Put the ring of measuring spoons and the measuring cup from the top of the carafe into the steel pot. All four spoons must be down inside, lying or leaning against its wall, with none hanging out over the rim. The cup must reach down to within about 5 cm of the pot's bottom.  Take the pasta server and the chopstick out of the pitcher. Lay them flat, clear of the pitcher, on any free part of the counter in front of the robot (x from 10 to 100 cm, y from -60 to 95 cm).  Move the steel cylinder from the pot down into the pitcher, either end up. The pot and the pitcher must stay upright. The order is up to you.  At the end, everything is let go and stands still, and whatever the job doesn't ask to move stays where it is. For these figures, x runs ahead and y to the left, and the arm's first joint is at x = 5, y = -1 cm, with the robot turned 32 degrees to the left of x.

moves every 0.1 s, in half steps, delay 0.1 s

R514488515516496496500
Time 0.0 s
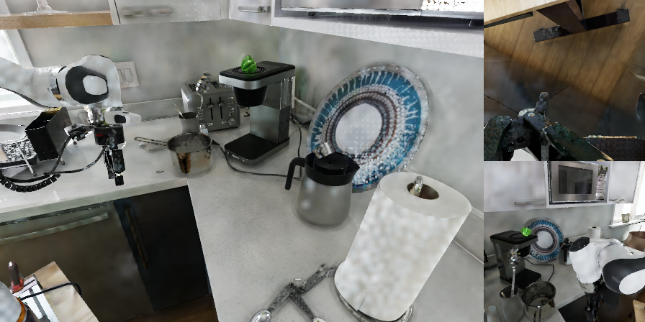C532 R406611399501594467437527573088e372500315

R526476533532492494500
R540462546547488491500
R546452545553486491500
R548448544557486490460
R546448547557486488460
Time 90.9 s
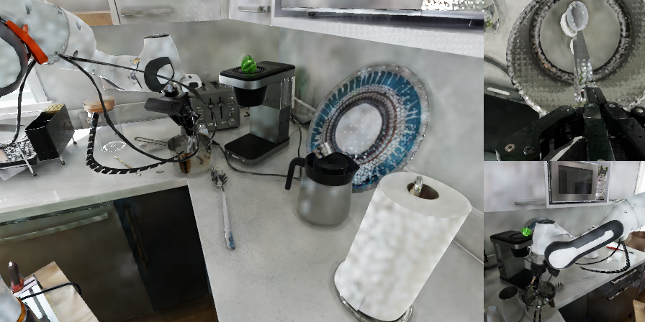C532 R450605469510598520409501542004e396512349

R523552536
R521540526502500501497
R517530519
R513524513
R511522510
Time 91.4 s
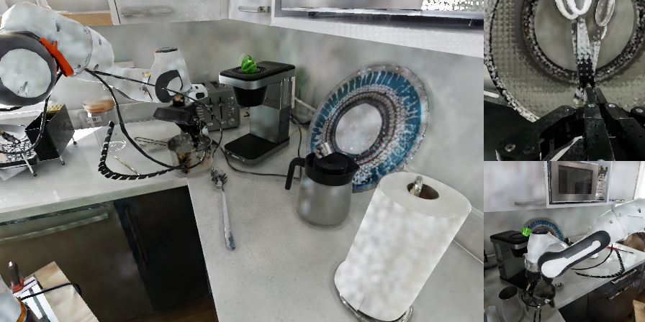C532 R452614474510597520409501542004e400517356

R510520508502500500497
R510520508
R510520506
R507522504
R507516502
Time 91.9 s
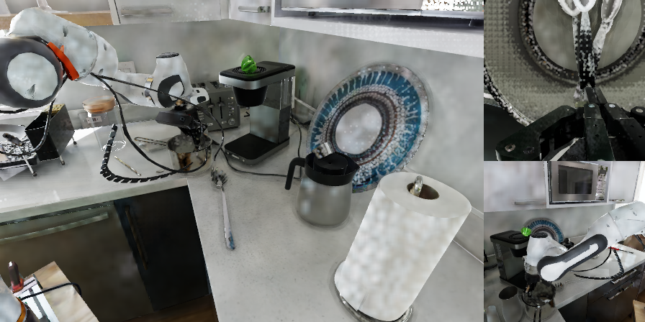C532 R453617476511597521409501542004e400519357

R507510502
R506506501
R506502501
R506502501
R506502501502502501519
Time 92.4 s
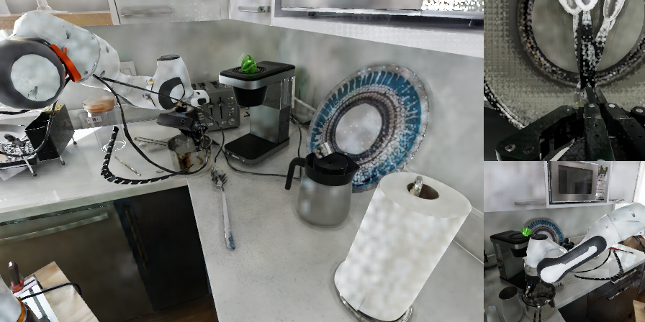C532 R453618476511597521409501542004e401519358

R506502501502502501519
R502502501502502501517
R498502500500500502508
R496502501
R496500501
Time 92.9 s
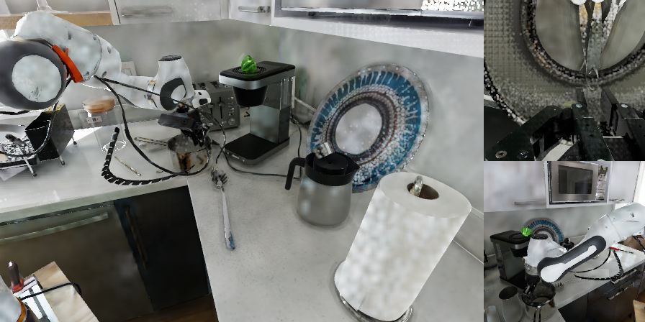C532 R454618476510597522409500542022e401520358

hold
hold
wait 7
R494466491
R491432481
R494396465500506502500
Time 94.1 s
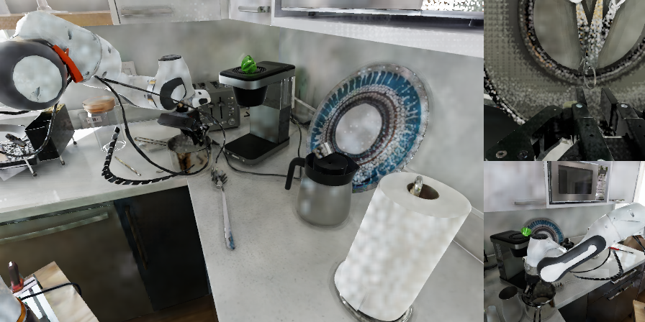C532 R454616477511597523409500542022e401518356

R496368448500512502500
R515384433505526505500
R529414425510540508500
R542452420513550509500
R548478417515554511500
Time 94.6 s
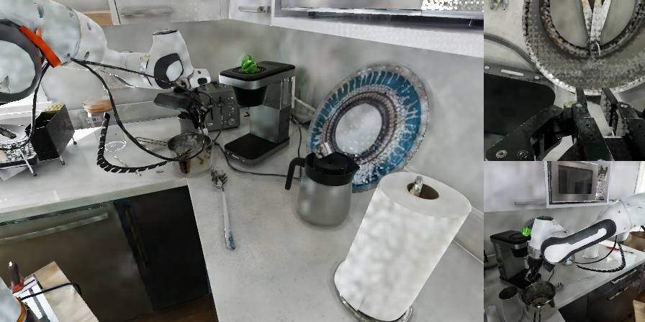C532 R461597470514596526416497555022e399513349

R551486420517556510500
R552484424519556510500
R550480424521556509540
R550476424521558509540
R550476424521558509540
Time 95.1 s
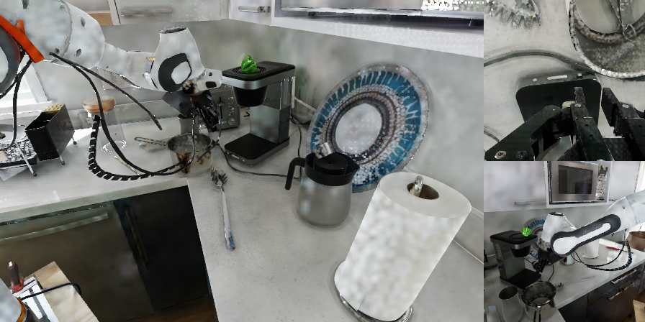C532 R474594459519594529439488579033e399509342

R548476427521558509540
R548476427523558509539
R549478429523558509531
R548478427523556509522
R551478428523556509513
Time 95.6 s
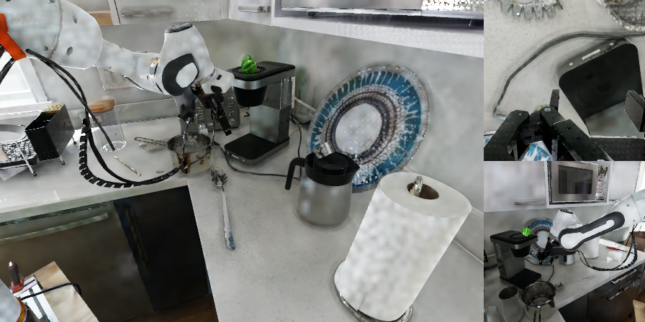C532 R487590449526591532470476592077e398507337

R551478428523556509500
R551478428523558509500
R551478428520558507500
R551478430520556507500
R553476430520556507500
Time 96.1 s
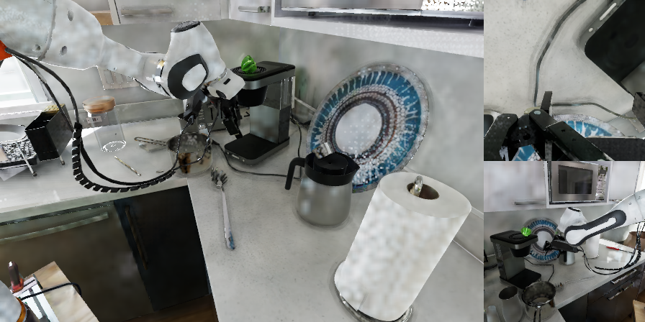C532 R500586438534588532504464593081e399506334

R553478430520556506500
R555478429520556506500
R555478431520558506500
R555476431520556506500
R558474433520556506500
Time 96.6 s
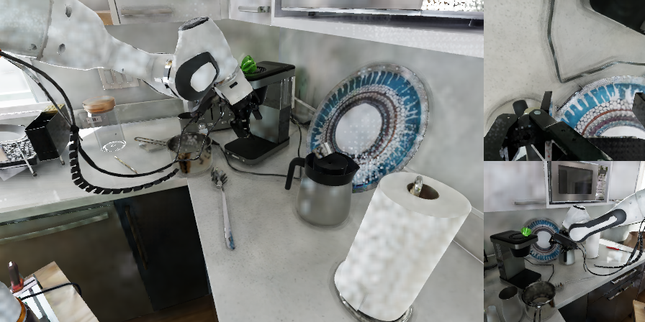C532 R513582427541586529536455582081e400506332

R561472436520556506500
R563472438520558506500
R564472439520558506500
R566476441520558506500
R567478443518556508500
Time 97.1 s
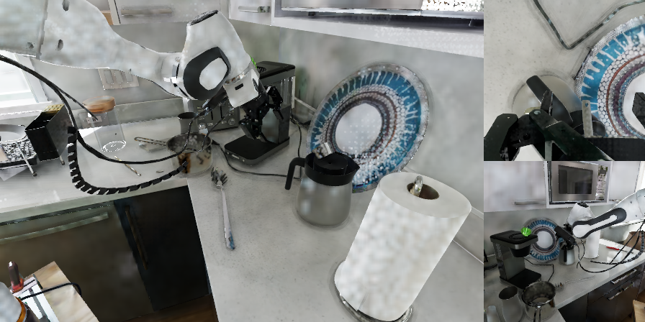C532 R525577416548584525562448558081e401506330

R570482442518556508500
R571482444516558508500
R567484447514556509500
R550488461510542508500
R543490467510536506500
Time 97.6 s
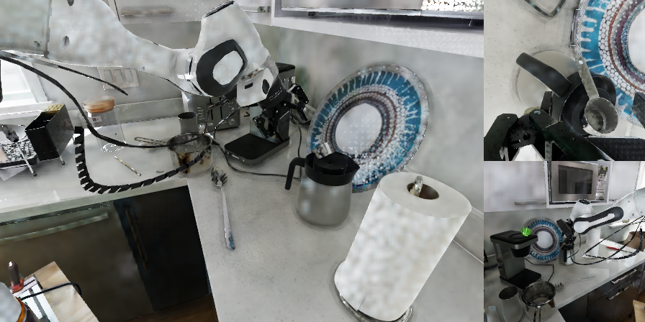C532 R537574406551584518578446530081e404507331

R539492472509532504500
R535494473507530504500
R531494474505528505500
R525494477505524505500
R520494481505522505500
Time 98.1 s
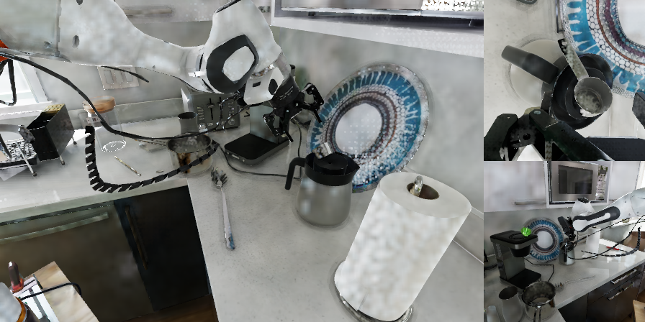C532 R543572402553584514583446515081e407509333

R518496481503520505500
R516496482503518505500
R516496482503518505500
R515496484503516503500
R510498489503512503500
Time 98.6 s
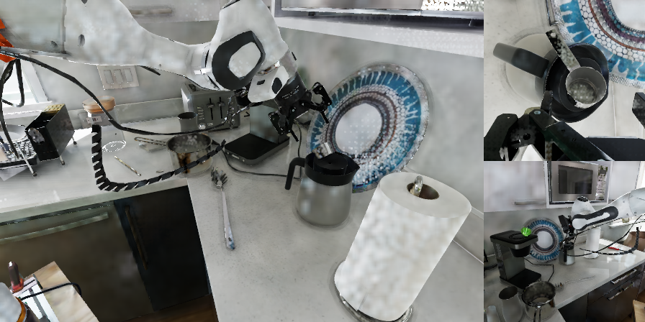C532 R546571400553584512584446507081e408510334

R504500493503508503500
R501502494501506504500
R499500494501506504500
R499500494501506504500
R499500496502506501500
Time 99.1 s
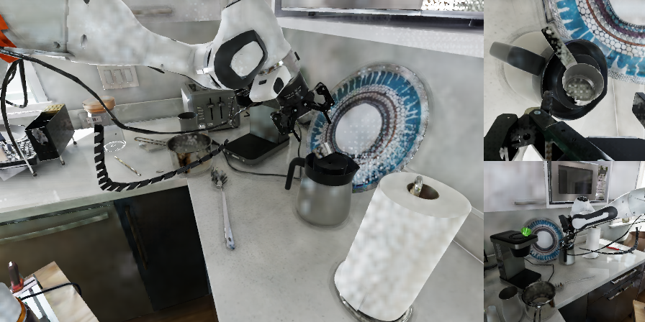C532 R547571399553584511585447504081e409510334

hold
hold
R497502503
R497500505
R497500503
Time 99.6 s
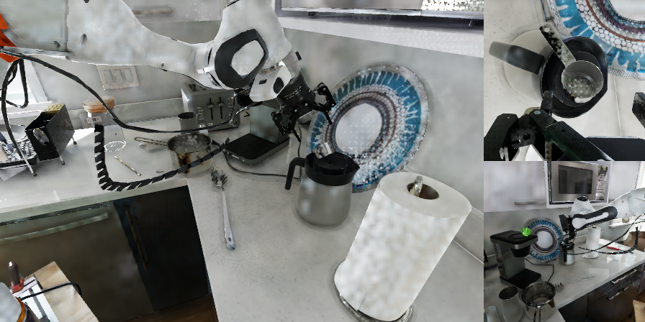C532 R547571399553584510585447502081e409510335

hold
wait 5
R507518502
R517534504
R524546505
R530548505
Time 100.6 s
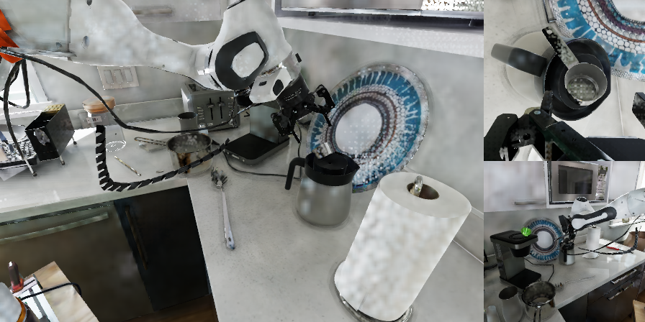C532 R547574399551585510586448502081e410511336

R534540504
R534530504
R532520505
R530514505501496496500
R530512505501494496500
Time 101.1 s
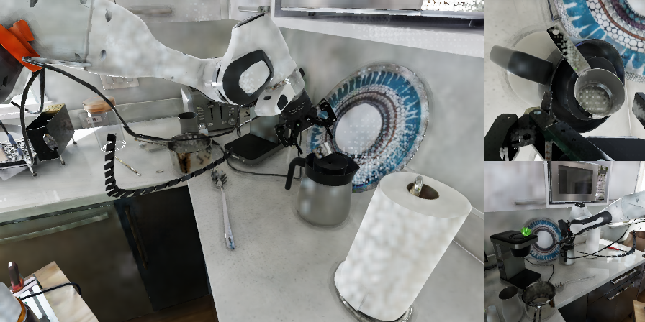C532 R550582399551586509586449501081e413513338

R528508504501494496500
R528508504501496496500
R526510506501496496500
R524508507501496496500
R522504507501496496500
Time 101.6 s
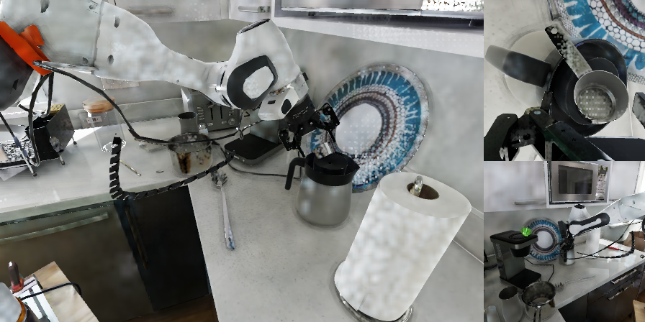C532 R552584399550586509586449501081e414514339

R520500506501496496500
R518498506501494496500
R515496505501494496500
R515496505501496496460
R513498503501496496460
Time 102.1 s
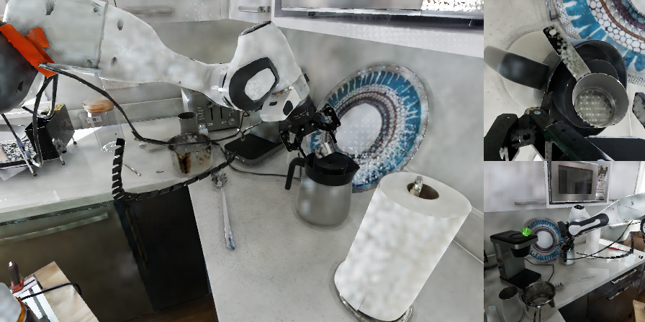C532 R553584400551585509586449502079e415515340

R509500504501498498460
R505500503501498498460
R501500504502500500460
R499500502500500500460
R498500500500500500460
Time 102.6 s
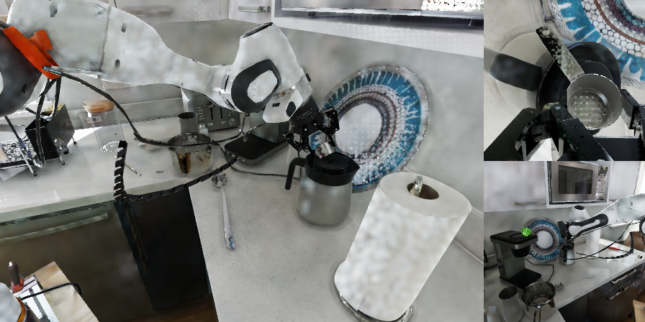C532 R554584400552585511585447503054e416516340

R498500500500500500460
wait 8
R494466499
R487430499
R464422511499498502490
R434424518496494509490
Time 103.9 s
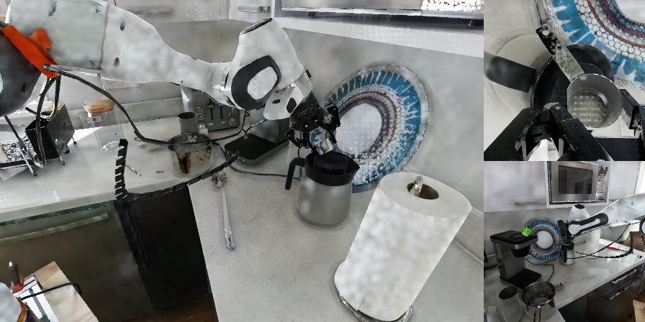C532 R555579401553584512584446502054e415515339

R419442522495492512490
R408468528493492512490
R406492529491492513490
R404510527491492514490
R399520526491492514490
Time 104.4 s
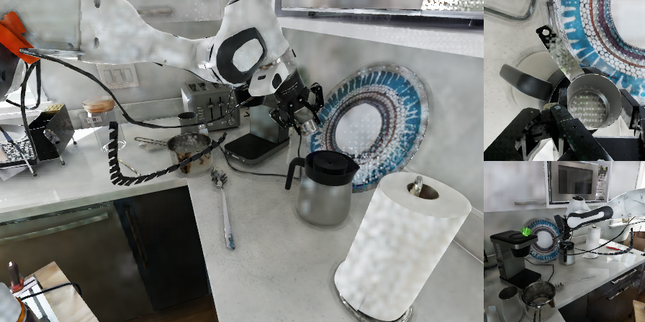C532 R542572411548587514587451509054e410512338

R396522523491492514490
R397518518491494514490
R396516519491494514490
R396514519491494513490
R397514518493494512490
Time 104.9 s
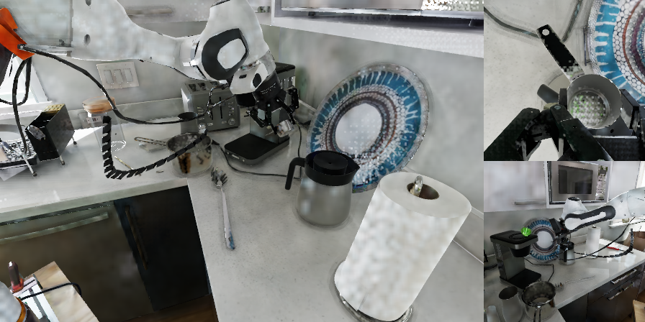C532 R527576421540590516589458517054e406510338

R397516518493494512490
R397516516491494513490
R399516516491496513490
R399514516491496513490
R401514518491494513490
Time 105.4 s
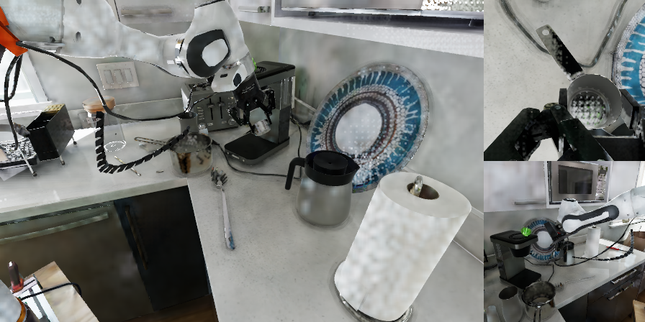C532 R511580430532593516590464524054e403509338

R403514517491494513490
R403514517493494512490
R401514518493496512490
R403514517493496512490
R402514519493496514490
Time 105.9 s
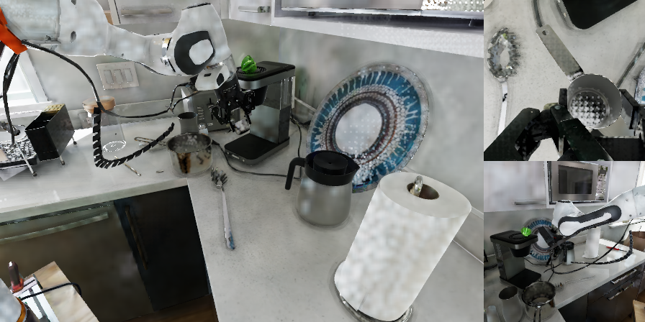C532 R495584439526595515590470531054e400508339

R402514519493494514490
R404514521493494514490
R404516521493494514490
R405516523493496514490
R409518524493496514490
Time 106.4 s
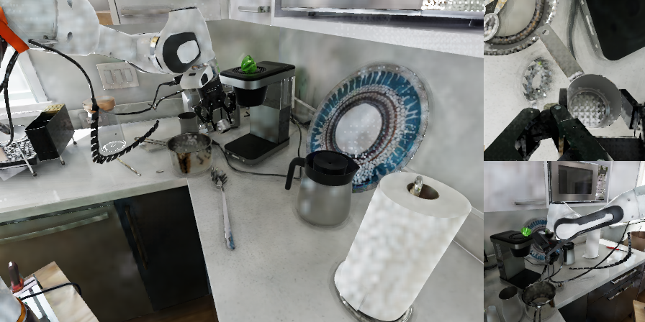C532 R479586447518597515589477539054e398508341

R410518526491496514490
R414520527491496514490
R420520527491496514490
R445514519492498510490
R455510517494500508490
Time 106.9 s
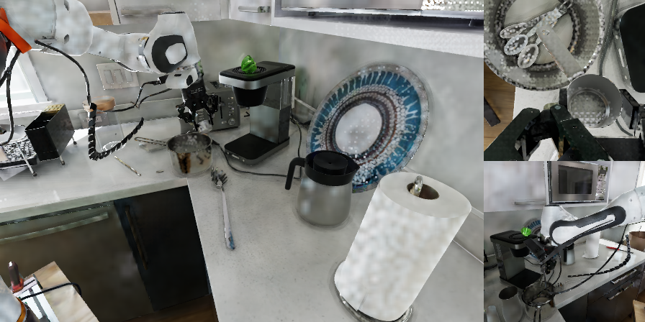C532 R463590454510599514588484545054e396509343

R463506515494500508490
R464504513494502508490
R466504512494502508490
R471504509493502506490
R477502506493502506490
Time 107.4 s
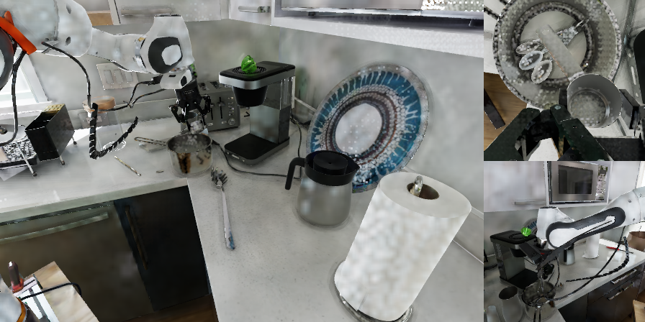C532 R457592458507599513587487547054e396510344

R479502505493502506490
R481502505493504506490
R481502505495504505490
R482500502495504505490
R485500499495504503490
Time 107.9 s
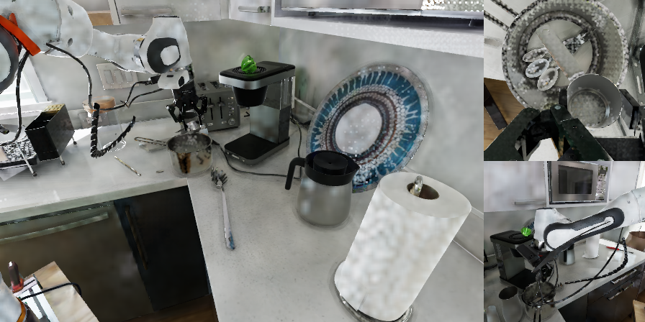C532 R454593460506599513587489549054e396510346

R491498496495504503490
R495498495495504503490
R496498493495504503490
R496498493495506503490
R496498493495504503490
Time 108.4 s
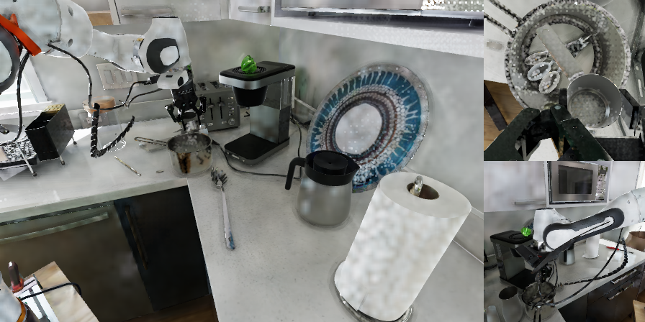C532 R453593460505599512587490549054e396510346

R497498495494504501490
hold
hold
hold
R504500499
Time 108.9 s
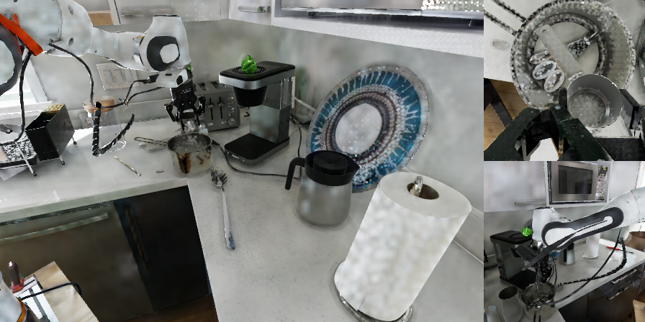C532 R452592460504599510588492548054e396511347

R505500497
R503498497
R503498497
hold
hold
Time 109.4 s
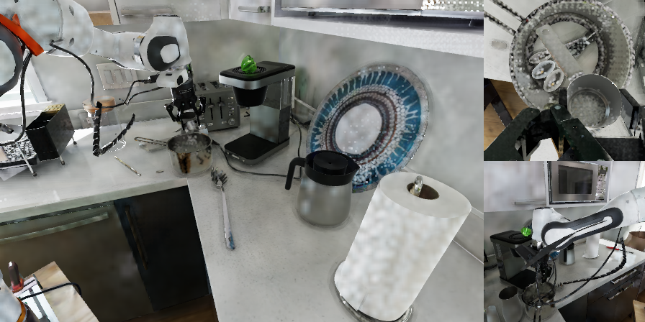C532 R452592460504599510588492547054e396511348

R500524498
R500548498
R499572496
R500586498
R500592498
R498590499
R496586499505500497490
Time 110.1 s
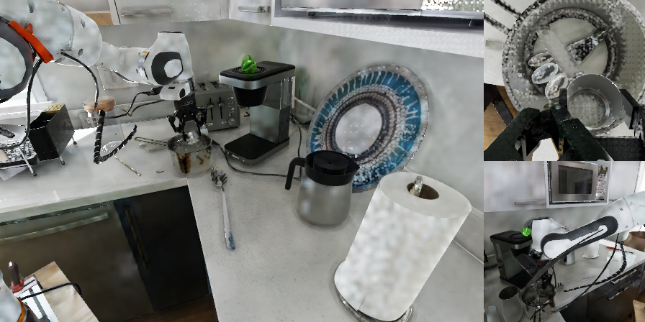C532 R452606460503600507588494548054e397513350

R495584497506500499490
R495574497506500499490
R495566497506500499490
R496550499506500499490
R496538499506500499490
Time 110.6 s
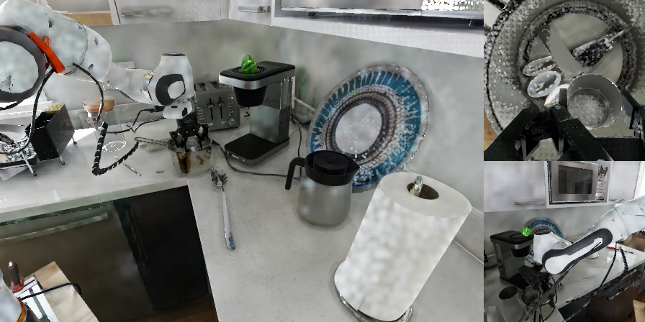C532 R452620459504600507588494548054e398515353

R494522501508500498490
R494512501508500498490
R494506499506500499490
R494504499506500499490
R496504499506500499514
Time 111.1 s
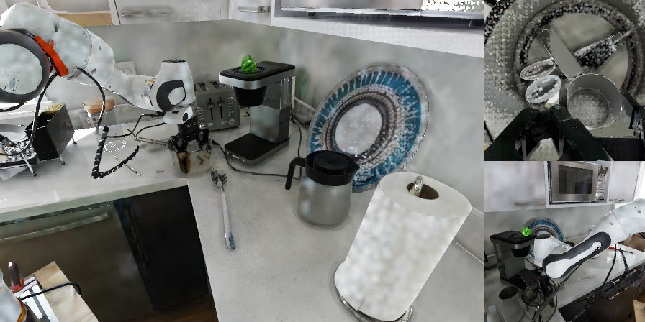C532 R452622460504600508588493548054e399516354

R495502497506500499510
R493500496504500499510
R492496494
R494492493
R497492495
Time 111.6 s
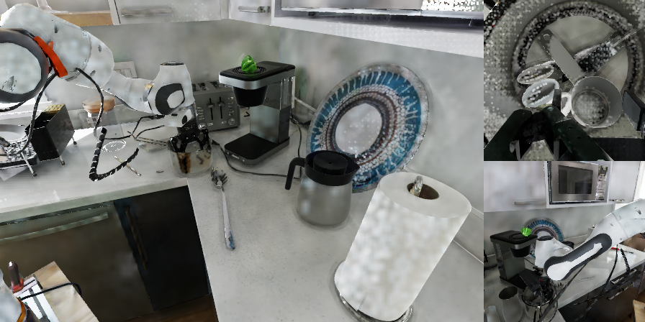C532 R451623460505599510587491548064e398515353

R499496496
hold
R504502499
R504504501
R504502501
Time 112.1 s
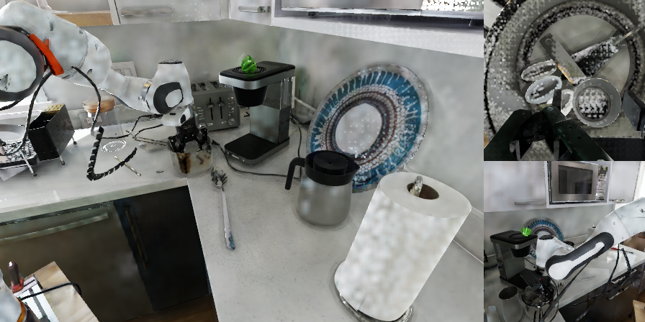C532 R451622459505599510588491547064e398514352

R502470501
R500436502
R500394502
R500360500
R499344496
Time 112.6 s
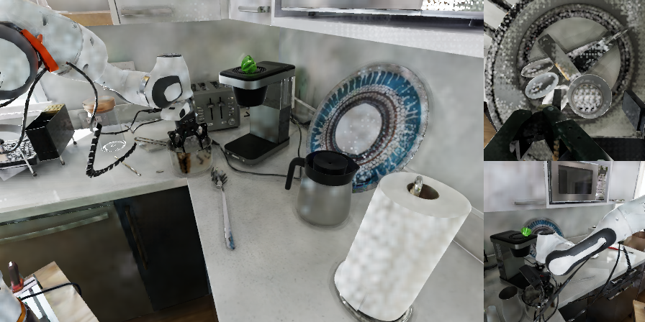C532 R451612460505599512588490547064e397512349

R499340494
R494346483
R490354476
R492386473494500501500
R492416475494500501500
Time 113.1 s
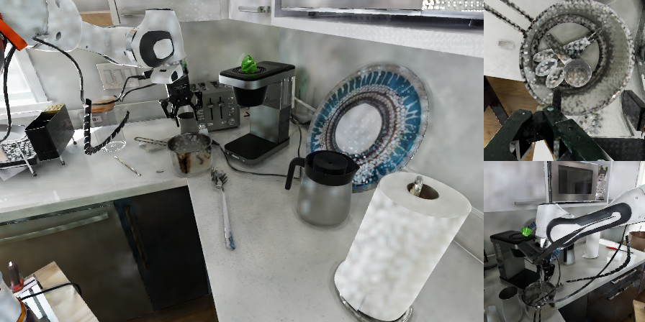C532 R450583457505599513588490547064e393508342

R496454484494500501500
R500482492494500501500
R501496498494500501500
R502500500494500501500
hold
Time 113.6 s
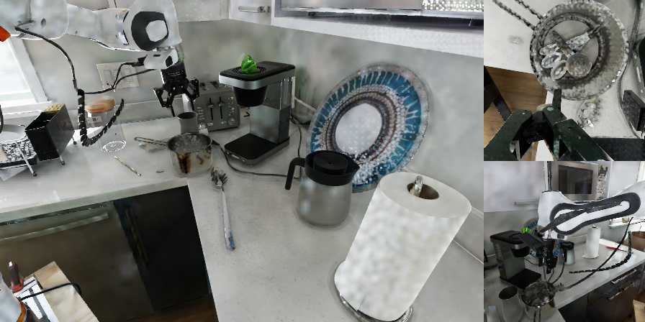C532 R449577455504599513588490547064e392506339

hold
R505498503
R506498507
R506500507
R504502507
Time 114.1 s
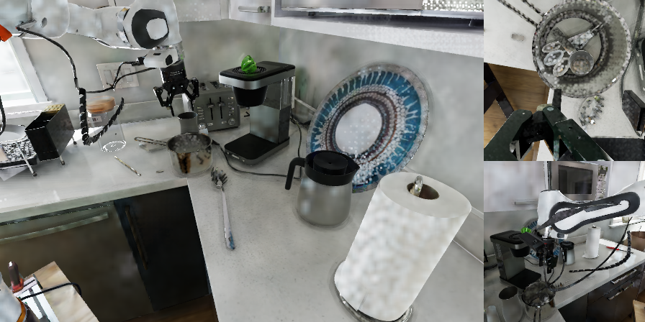C532 R449577454504599510588492547064e393507340

R503504503
hold
hold
hold
hold
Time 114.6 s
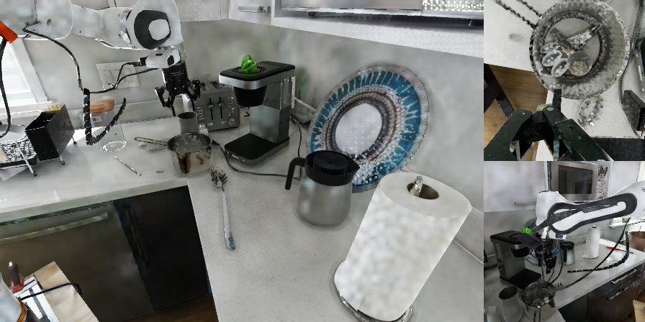C532 R449577455504599510588492547064e393507341

hold
hold
hold
hold
hold
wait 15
